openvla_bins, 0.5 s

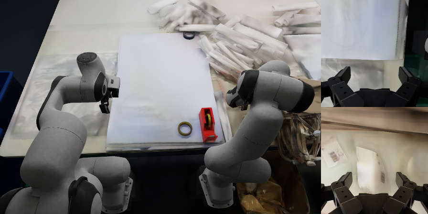R 545 -21 1230, 26 46 85, 9 86 -50, 78. L -264 -14 925, -1 50 87, 3 87 -50, 85. Camera 1096, -1 -50 -87

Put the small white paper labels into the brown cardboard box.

129 130 132 128 128 128 233 128 128 128 128 128 128 255
